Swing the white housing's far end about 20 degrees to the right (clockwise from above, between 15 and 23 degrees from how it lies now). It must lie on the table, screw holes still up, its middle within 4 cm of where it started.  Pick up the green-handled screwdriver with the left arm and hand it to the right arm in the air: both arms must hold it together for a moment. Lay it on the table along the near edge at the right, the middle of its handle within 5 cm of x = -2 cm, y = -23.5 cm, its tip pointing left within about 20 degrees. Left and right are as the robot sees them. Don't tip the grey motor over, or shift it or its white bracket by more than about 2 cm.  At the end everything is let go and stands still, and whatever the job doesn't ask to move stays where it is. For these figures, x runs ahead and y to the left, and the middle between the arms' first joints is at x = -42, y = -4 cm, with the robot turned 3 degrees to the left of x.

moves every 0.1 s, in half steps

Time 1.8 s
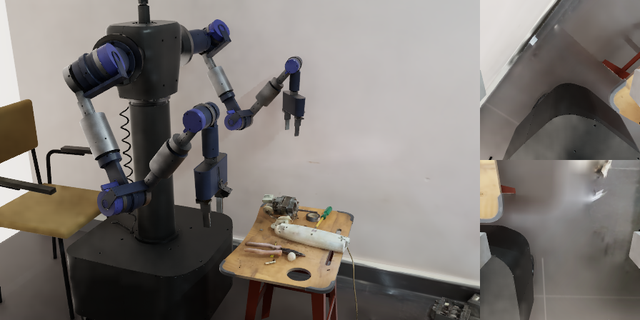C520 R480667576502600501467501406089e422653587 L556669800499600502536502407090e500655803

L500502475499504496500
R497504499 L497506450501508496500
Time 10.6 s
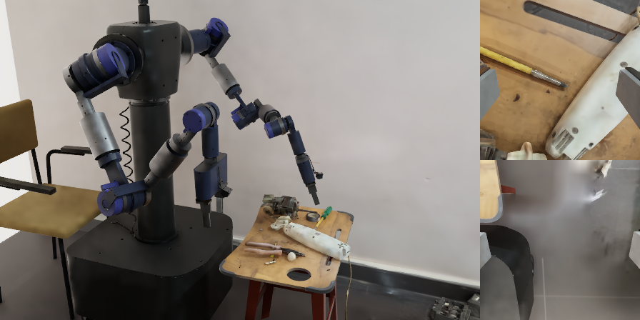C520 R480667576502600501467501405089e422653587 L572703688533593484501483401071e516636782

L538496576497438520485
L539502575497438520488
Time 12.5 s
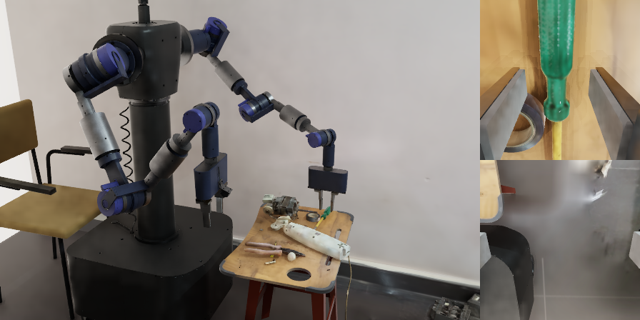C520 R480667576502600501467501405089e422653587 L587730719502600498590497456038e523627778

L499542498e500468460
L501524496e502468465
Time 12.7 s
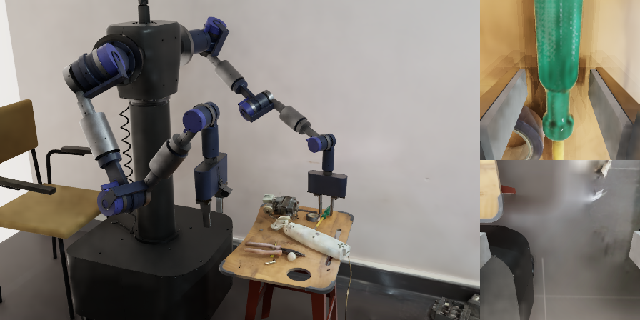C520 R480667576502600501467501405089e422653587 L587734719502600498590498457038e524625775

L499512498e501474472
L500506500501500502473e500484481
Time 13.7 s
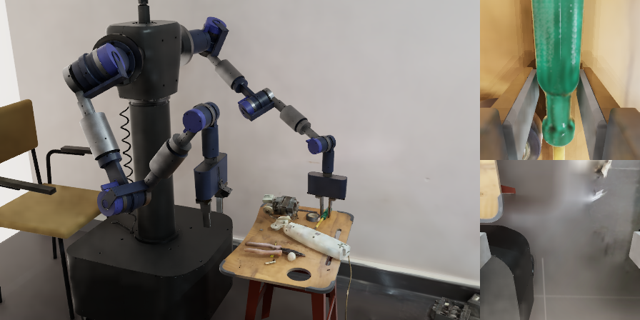C520 R480667576502600501467501405089e422653587 L586734718501600498590498456023e524623772

hold
R517498517504500499500 L502484499
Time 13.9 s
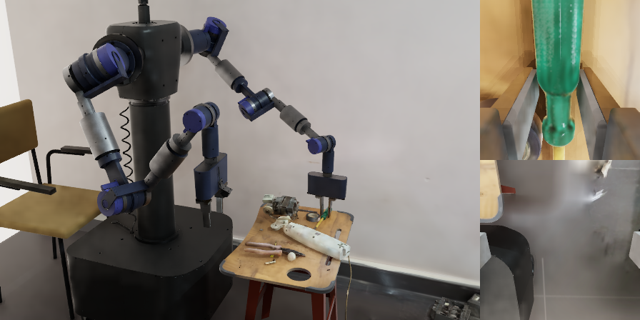C520 R480667577501600501468502405089e423653588 L586734718501600498590498456023e524623773

R533496533509500497500 L504468499
R558496556515500495500 L506446500
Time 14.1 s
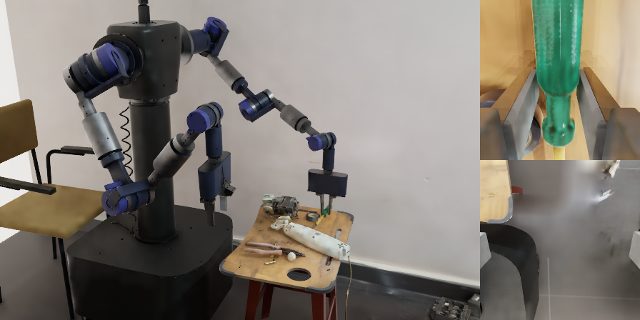C520 R484667581503600505468506406089e426653591 L587730718501600498590498456023e524625776

R577496573519502493500 L506428500
R582496581521502493500 L501422496495510498490
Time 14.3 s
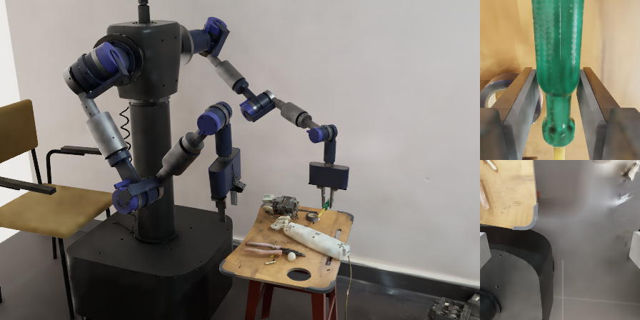C520 R493667589505599513467514407089e432652596 L587721717502600497589497455023e525627780

R582496581521502493500 L495420491490520497490
R582496581521500493489e542488547 L480424480483536493490
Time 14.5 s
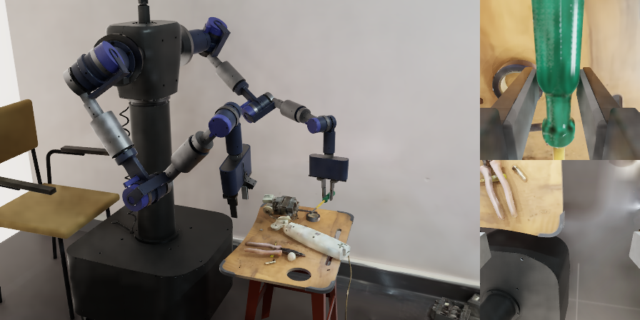C520 R501667598508598520467522408086e437650602 L587712715503600492584493446023e525631786

R579496580520500491489e539486544 L468426463475548490490
R579500580520500491489 L455440452473550490490
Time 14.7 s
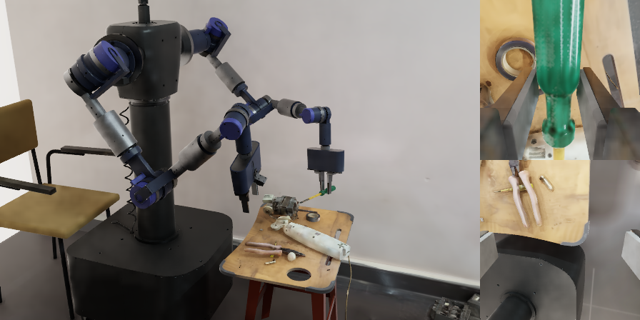C520 R508667604510596525467527410080e440649605 L584706712505599484575486436023e524634791

R580502582521502493492 L450448443473550490490
R578502583521502493489 L446458437473552490490
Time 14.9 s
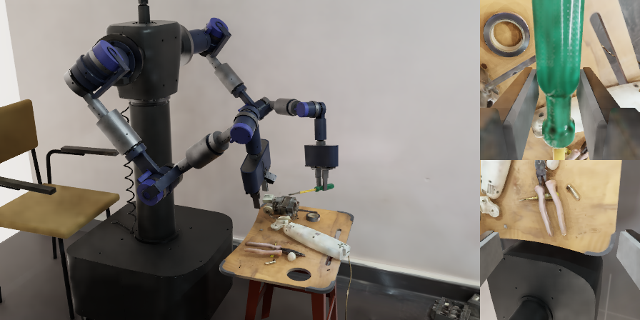C520 R518667614514593534467537413071e444647612 L578699705504596471557474422023e522638796

R576504583521500493491 L442466433473552490490
R576506583521500493489 L439474430473550490490e473522503
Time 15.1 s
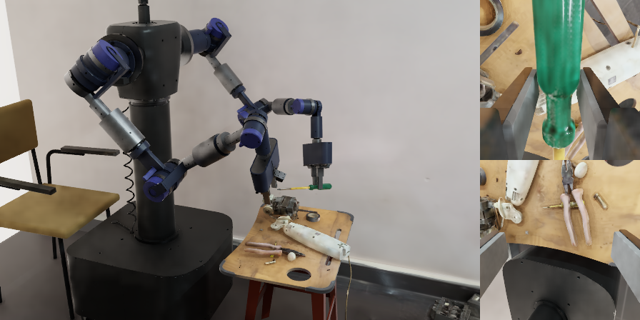C520 R526668623516590541468544416063e447646617 L573695698502592461540463416023e521640797

R576508583521502493491 L438480427473550490490e473520497
R574514584521502493490 L435484425471552491490
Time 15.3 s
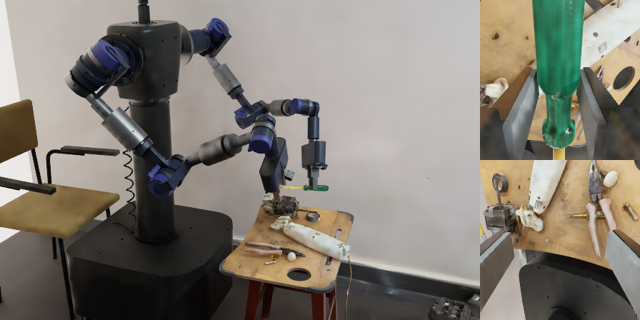C520 R534669632519586547469551420056e449644622 L567693690497588452522454414023e518642797

R572518585521500493492 L435486425471552491490
R569524586521500493500 L435490425473550490490
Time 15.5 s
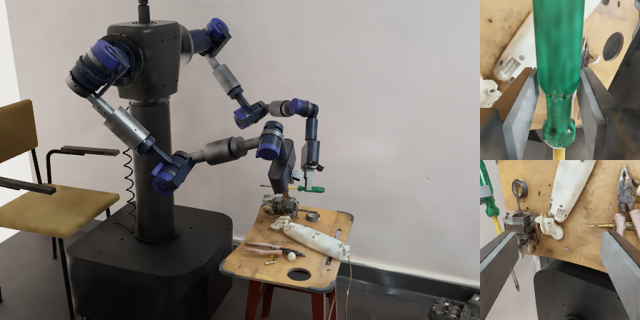C520 R542672640522581554470558424052e451642626 L560692683490582444503444417023e518642796

R564528585521502493500 L435492423473550490490
R549534572517502494500 L443494435476544493490
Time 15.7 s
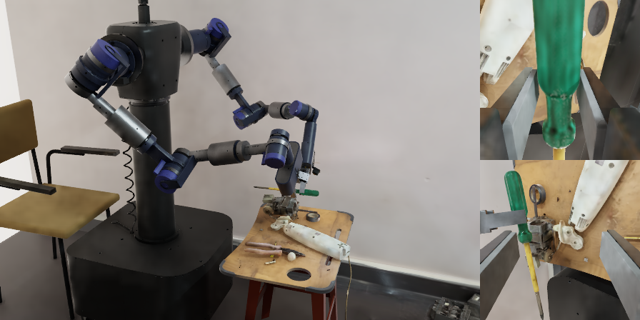C520 R548675649524577559471564429052e451641629 L554691675482577439486436424023e517641793

R536534559513500495500 L453494446481536494490
R522528539509500497500 L467496461488524496490
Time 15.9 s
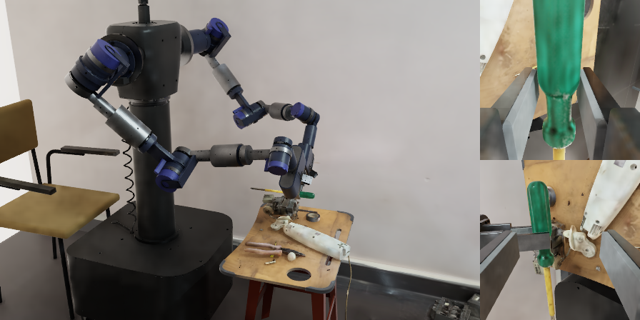C520 R551678653525574562472567431052e451641631 L551691671478574437477433429023e517640791

R512520523508500499500 L476496475493514498490
R506510511 L485498488496508499490
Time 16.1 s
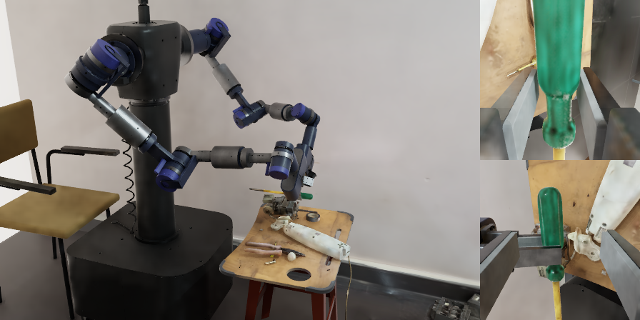C520 R553680656525572564472569433052e451641631 L549690668475573436472431433023e517639789

R501502504 L492500496
L496500499
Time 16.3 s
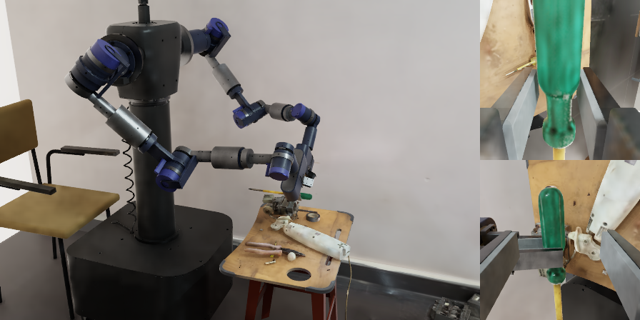C520 R553681656525572565472569434052e452641632 L548691668474572436472431433023e517639789

L495500498
L495502498
L496500499
hold
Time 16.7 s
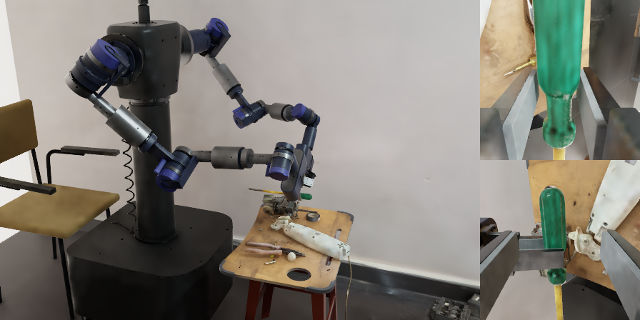C520 R553680656525572565472569434052e452641632 L548691668474572436472431433023e517639789

hold
R509512514499500498500
R518524527499498496500
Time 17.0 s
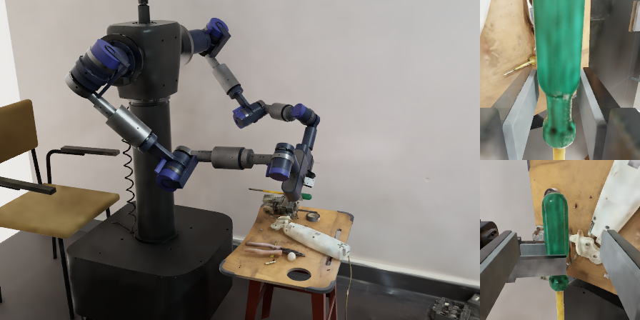C520 R554682658526572565473570434052e452641632 L548691668474572436472431433023e517639789

R520536539
R522544543497496499500
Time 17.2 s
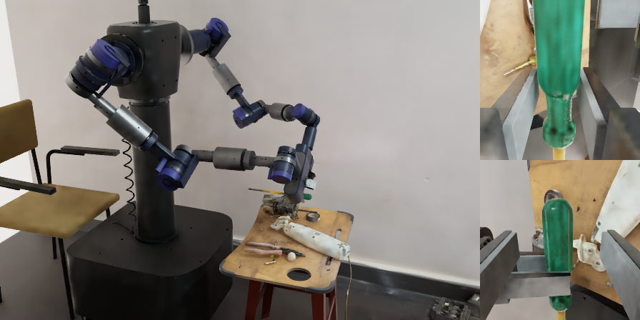C520 R557686662526572565474570433051e452640633 L548691668474573436472431433023e517639789

R514532533
R509520520499498498500
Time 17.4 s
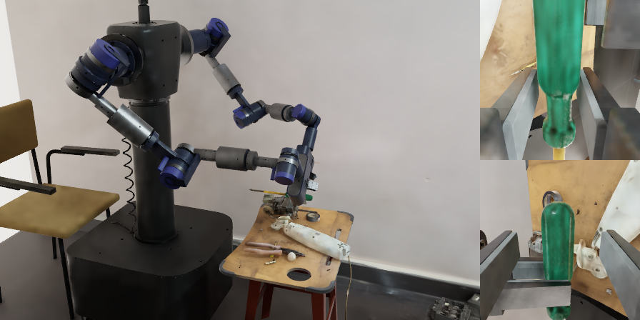C520 R558688665526572564477569431051e453639634 L549692670475574437473432432023e517640790

R506510511499500498460e497504492 L496496495
R502504506500502500460e497504491 L495494493
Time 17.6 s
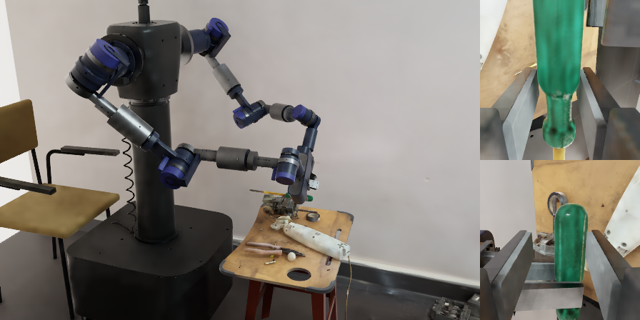C520 R559687666527571565477570433024e453639633 L549692670475574437473432431023e517640790

R500504500500500500477 L495492493
R489520498497498503494 L496496495
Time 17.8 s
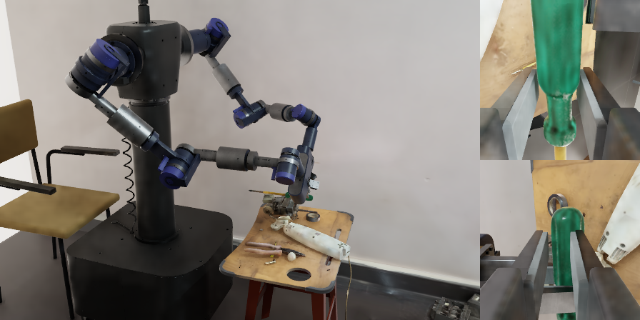C520 R559687666527571565477570432013e453639633 L549692670475574437474432431023e517639789

R493504498 L494496496
L495492493
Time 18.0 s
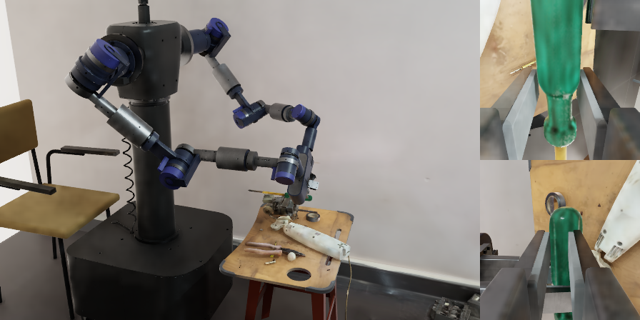C520 R559688665526572564477570432011e453639633 L549692670474573437474432431023e517640789

L498494494
L498494494
L496496495
L499496496
L499494496
L496494495
L496494495
L498494494
L498494494
L498494494
L498496494
L497496497
R493490492 L496494495
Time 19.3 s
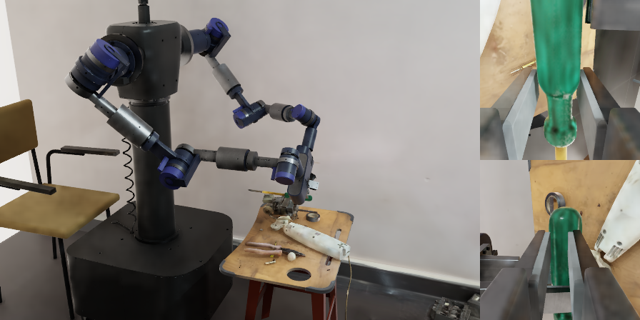C520 R559687665526572564477569432011e453640633 L548692669474573437473432432023e517639789

R490478482 L498494494
R491478482500500500539 L499496496
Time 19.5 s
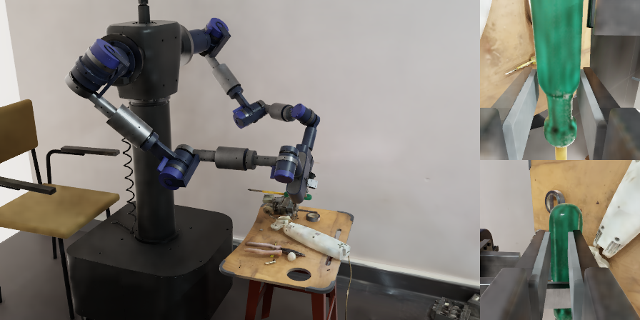C520 R557685664526572564477569432019e453640633 L548691668474572436472431433023e517639789

R494484483500500500539
R497492491500500500522
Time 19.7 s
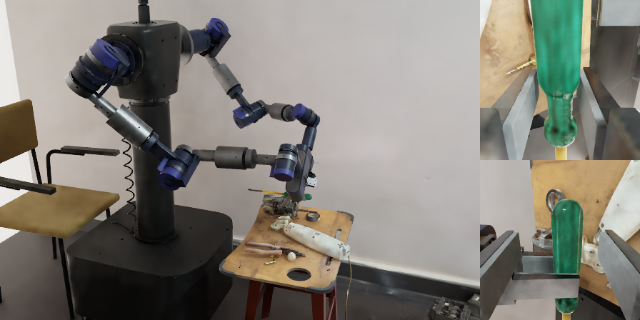C520 R557684663526572564477569432049e452640632 L548691668474572436472431433023e517639789

hold
hold
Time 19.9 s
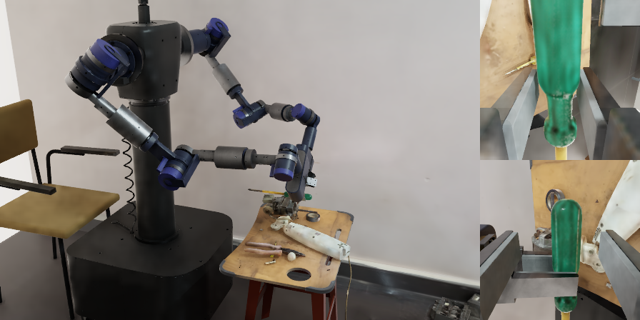C520 R557684663526572564477569432050e452640632 L548691668474572436472431433023e517639789

hold
R505520513
R509540526
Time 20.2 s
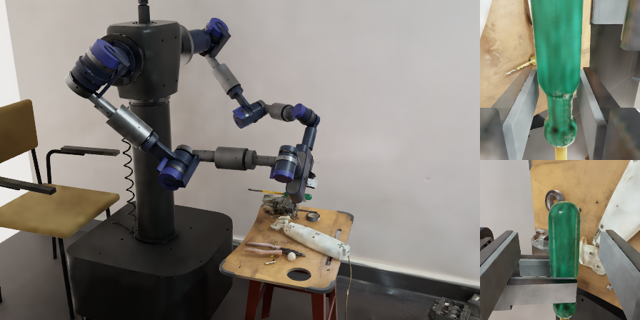C520 R558686664526572564477569432050e452640632 L548691669474573436472431433023e517639789

R509538525
R507528519
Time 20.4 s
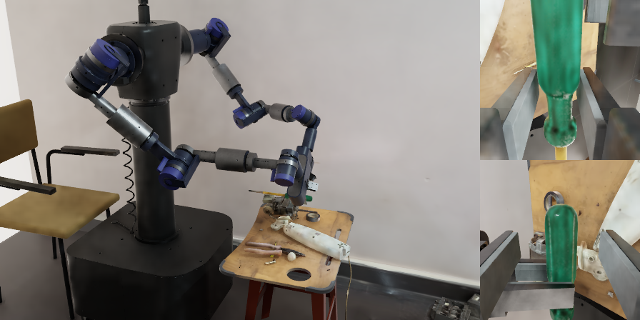C520 R559689665526572565477570432050e453640633 L549693670475574438473433431023e517640790

R501516510 L496494495
R499506503 L495490491
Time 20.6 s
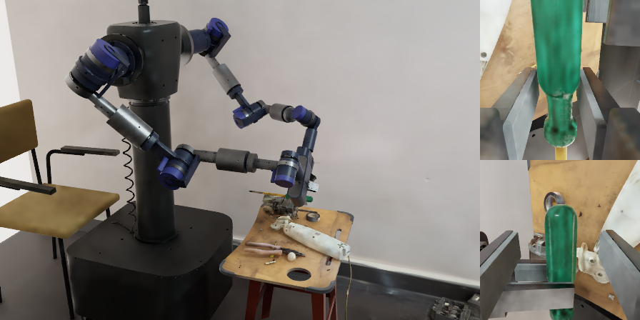C520 R559690666527571565477570432050e453640633 L549694671475575438474434430023e517640790

L494490489
R499504503 L495490491
R501504502 L495488491
R500504500 L494488489
R498504501 L494490489
R498504501 L494490489
R494490489 L494488489
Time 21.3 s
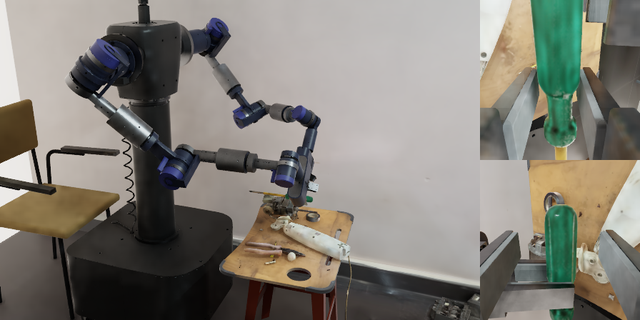C520 R559689666527571565477570432050e453640633 L549694671475574438474433430023e517640790

R490476478 L495488491
R496480478500502500490 L495490493
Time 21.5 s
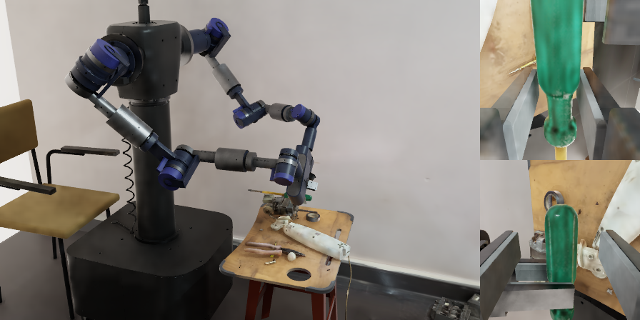C520 R558687664526572565477570432047e452640632 L548692669474573437472432433023e517639789

R504488482500502500490 L497496497
R503496490 L499498498
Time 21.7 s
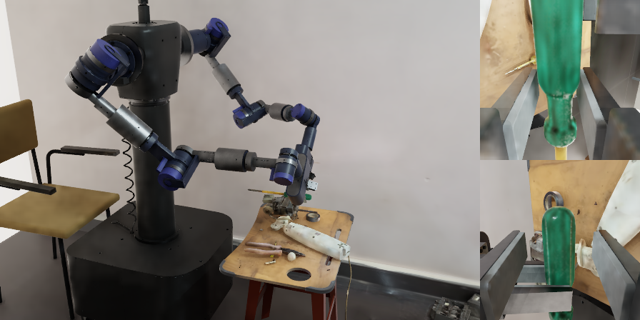C520 R558687663526572564476570432041e452640632 L548691668474573436472431433023e517639789

R503498497
R502500499
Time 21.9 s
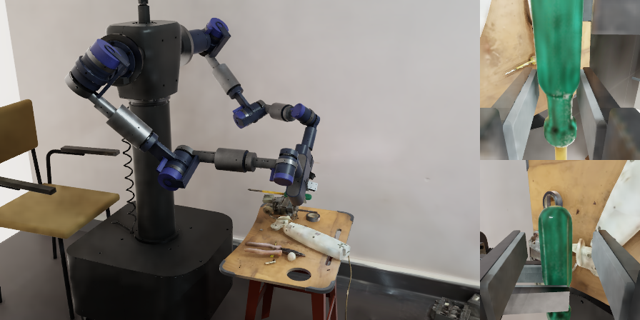C520 R558687663526572564476570432041e452640632 L548691668474572436472431433023e517639789

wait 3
R501500502
R501502502
R501504502
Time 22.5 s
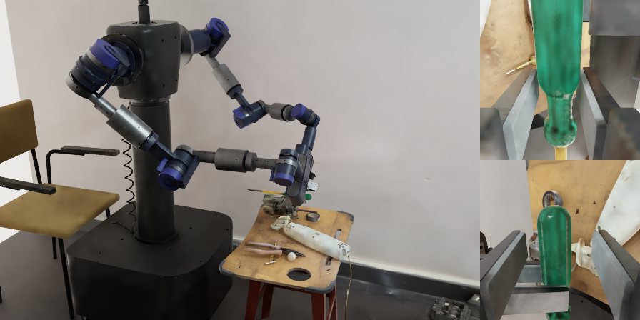C520 R558688663526572565475570432041e452640632 L548691668474572436472431433023e517639789

R501504504
R501504504
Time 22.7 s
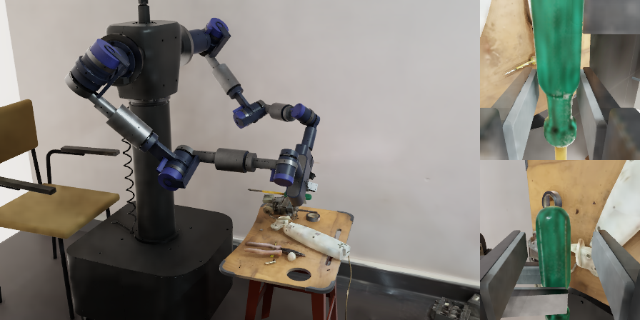C520 R558688663526572564475570432041e452640632 L548691668474572436472431433023e517639789

R502502506
R502502506
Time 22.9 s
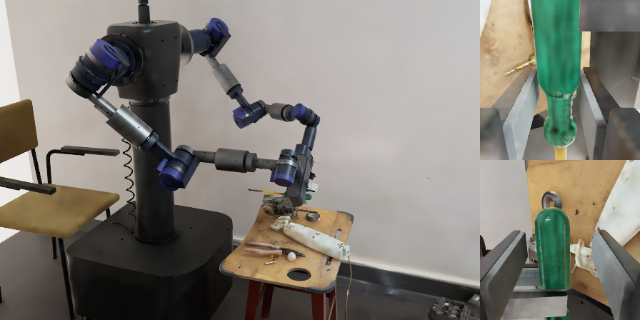C520 R558688663526572564475569432041e453640632 L548691668474572436472431433023e517639789

hold
R501502502e500502487
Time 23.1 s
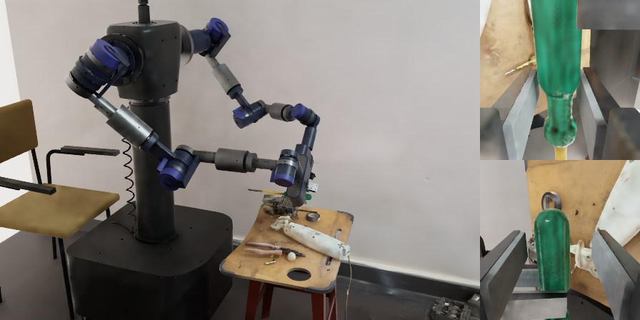C520 R558688664526572564476569432041e453640632 L548691668474572436472431433023e517639789

R501504504e500502487
R501506502
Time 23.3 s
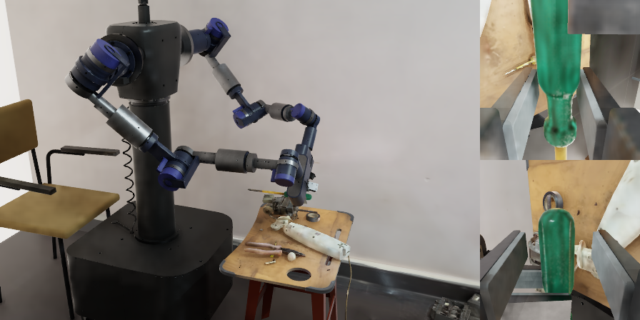C520 R558689664526572565476570432041e452640631 L548691668474572436472431433023e517639789

R501504504
R501502504
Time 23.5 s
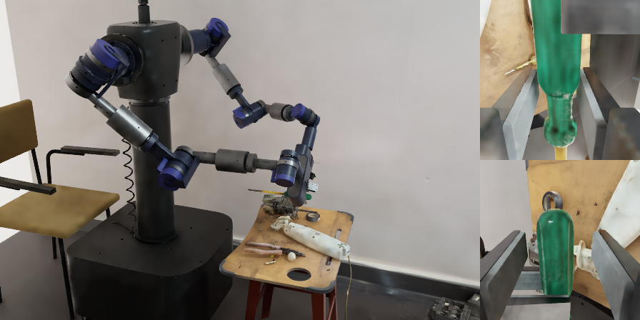C520 R558689664526572564476570432041e452640631 L548691668474572436472431433023e517639789

R501502504
R501504504
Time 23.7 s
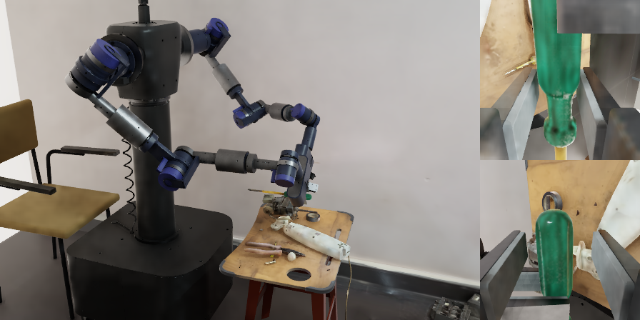C520 R558689665526572564476570432041e452640631 L548691668474572436472431433023e517639789

R501502504
R501502502
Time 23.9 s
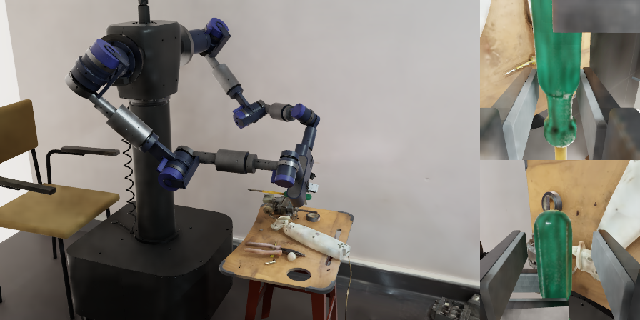C520 R558690665526572564476569432041e452640631 L548691668474572436472431433023e517639789

R501504504
R503504503
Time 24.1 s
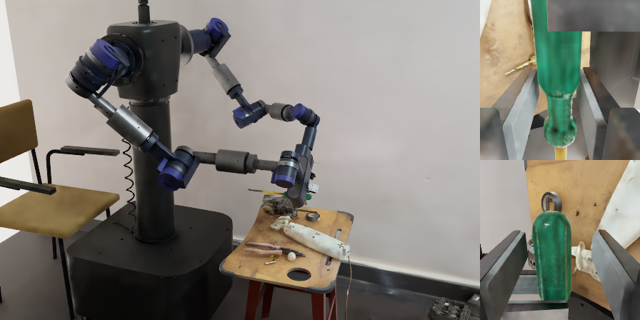C520 R559690665526572564475569432041e452640631 L548691668474572436472431433023e517639789

R501502504
R501502504
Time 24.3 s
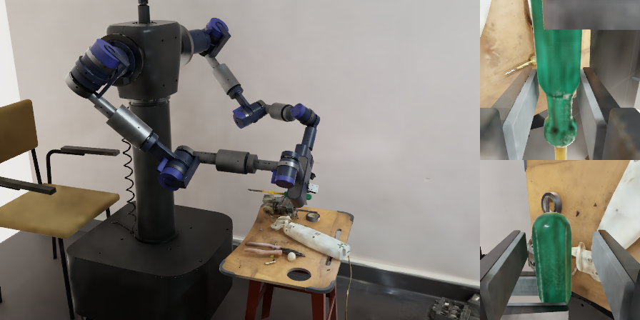C520 R559690665526572564475569432041e453640631 L548691668474572436472431433023e517639789

R501504504e500502489
R501504504e502502489
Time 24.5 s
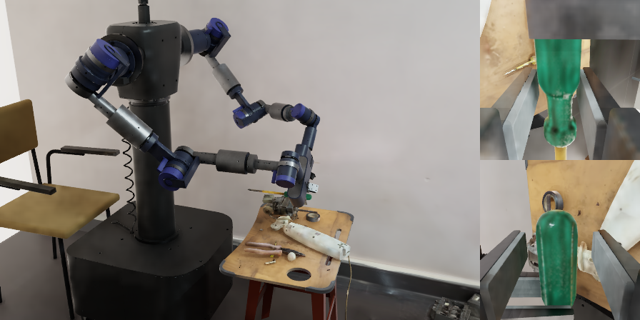C520 R559691666526572565476570432041e452641630 L548691668474572436472431433023e517639789

hold
R501500502500500500469
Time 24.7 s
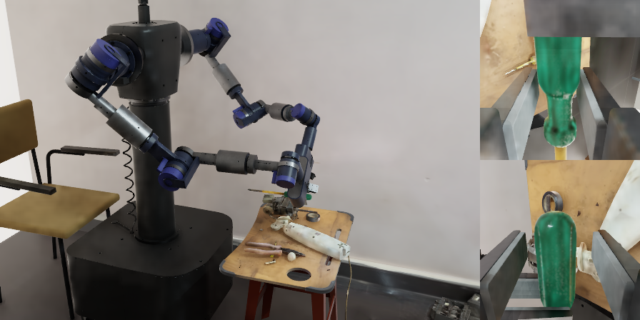C520 R559691666526572565476570432032e452641630 L548691668474572436472431433023e517639789

R501500502500500500469
R500502500500500500486
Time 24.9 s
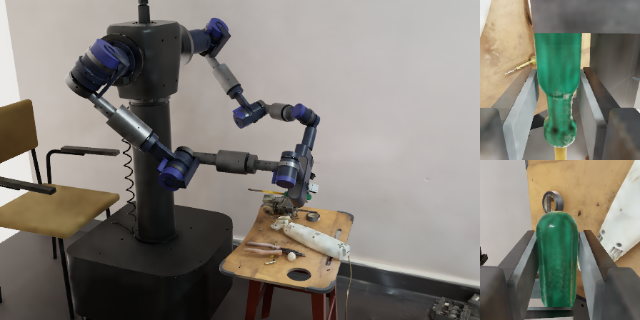C520 R559691666526572565476570432023e452641630 L548691668474573436472431433023e517639789

R501500502500500500487
R501500502500500500487
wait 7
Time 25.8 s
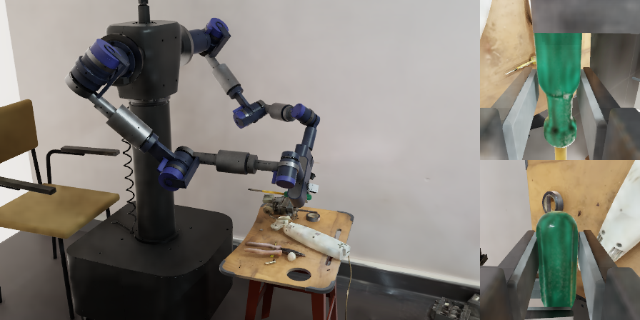C520 R559691667526572565476570432023e452641630 L548691668474573436472431433023e517639789

L500500500500500500518
L500500500500500500518
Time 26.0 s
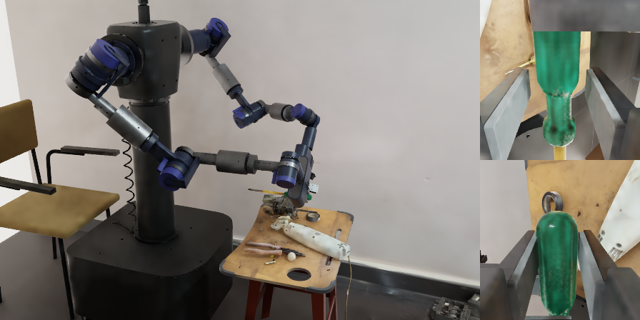C520 R559691666526572564476569432023e452641630 L548691668474572436472431433037e517639789

L500500500500500500507
hold
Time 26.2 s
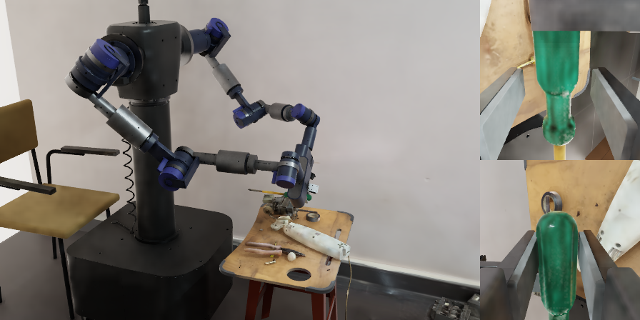C520 R559691666526572564476569432023e452641630 L548691668474572436472431433041e517639789

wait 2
L505484515
L511468530
